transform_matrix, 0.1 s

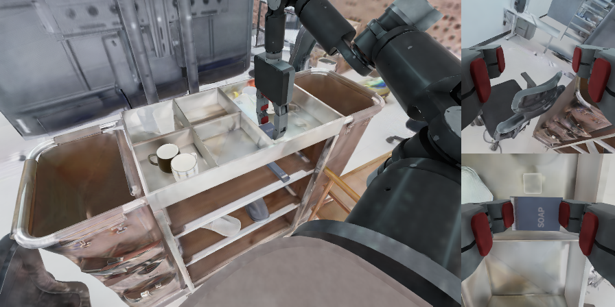R 402 -612 441, -4 -12 -99, -95 31 0, 67. L 342 496 710, 94 0 -35, 12 -94 33, 106. Base. Head -45 45. Camera 57 -56 952, 50 -50 -71, -71 -71 1
right matrix: -0.311 -0.950 -0.037 0.402 -0.942 0.313 -0.119 -0.612 0.124 -0.002 -0.992 0.441; gripper: 0.067
left matrix: 0.329 0.123 0.936 0.342 0.349 -0.937 0.001 0.496 0.878 0.326 -0.351 0.710; gripper: 0.106
base: 0.000 0.000 0.000
head: -0.787 0.786

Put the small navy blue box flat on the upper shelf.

right matrix: -0.290 -0.956 -0.035 0.401 -0.945 0.292 -0.148 -0.611 0.152 -0.009 -0.988 0.469; gripper: 0.066
left matrix: 0.328 0.122 0.937 0.342 0.349 -0.937 0.000 0.496 0.878 0.327 -0.350 0.710
